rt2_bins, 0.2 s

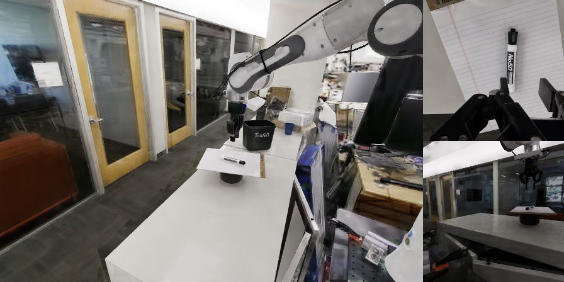R 644 -171 218, -1 0 -100, -9 100 0, 42. Camera 275 600 565, 49 -77 -40, -84 -55 3

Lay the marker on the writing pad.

0 128 128 128 128 128 128 133
